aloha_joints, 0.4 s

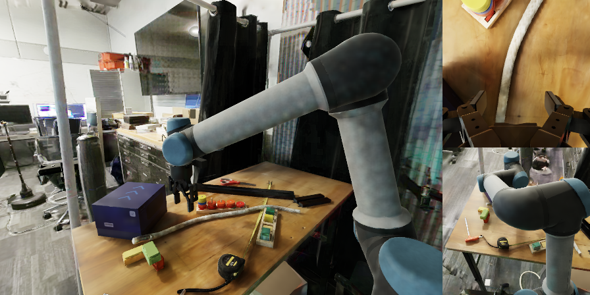R joints -332 -108 -97 -65 90 114, 580 152 100, -1 0 -100, -100 -7 1, 72. Camera 16 471 461, 73 -64 -24, -66 -75 -1
[-5.802, -1.884, -1.696, -1.139, 1.572, 1.983, 0.85]

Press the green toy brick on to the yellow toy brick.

[-5.573, -1.852, -1.731, -1.130, 1.574, 2.360, 0.92]
